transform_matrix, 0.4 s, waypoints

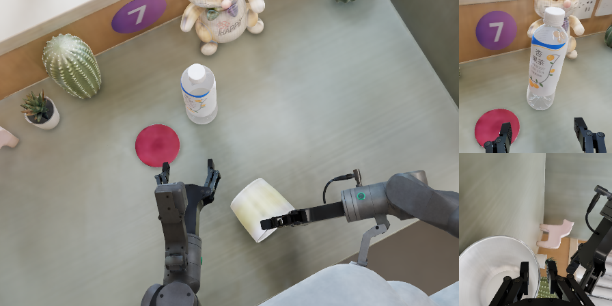R 225 -71 89, 28 93 -25, 1 26 97, 20. L 372 13 146, 83 -43 -35, -41 -90 14, 72. Camera 146 47 1149, 21 -11 -97, -45 -89 0
right matrix: -0.959 0.006 0.282 0.225 0.274 0.259 0.926 -0.071 -0.068 0.966 -0.250 0.089; gripper: 0.020
left matrix: 0.377 -0.410 0.830 0.372 -0.024 -0.900 -0.434 0.013 0.926 0.144 -0.349 0.146; gripper: 0.072

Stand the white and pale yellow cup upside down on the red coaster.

right matrix: -0.960 0.008 0.281 0.221 0.273 0.260 0.926 -0.074 -0.066 0.966 -0.251 0.089; gripper: 0.024
left matrix: 0.416 -0.404 0.815 0.370 -0.006 -0.897 -0.442 0.013 0.909 0.179 -0.376 0.143
